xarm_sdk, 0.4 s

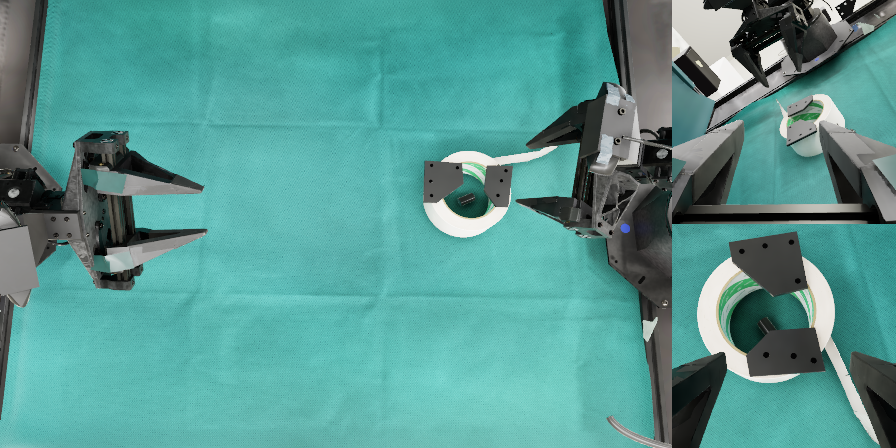R 52 -238 122, 15 66 -74, 98 -21 1, 69. L -32 142 243, 0 -100 0, -83 0 -56, 40. Camera -156 11 814, 20 -2 -98, 2 -100 2
right.set_servo_cartesian([52.4, -238.2, 121.7, 179.1, -42.6, 78.3])
right.set_gripper_position(807)
left.set_servo_cartesian([-32.0, 141.9, 243.5, -90.3, -55.7, -179.8])
left.set_gripper_position(461)

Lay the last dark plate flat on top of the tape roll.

right.set_servo_cartesian([53.7, -228.4, 151.3, 179.5, -44.6, 77.9])
right.set_gripper_position(822)
left.set_servo_cartesian([-31.9, 141.9, 243.6, -90.3, -55.7, -179.8])
left.set_gripper_position(469)
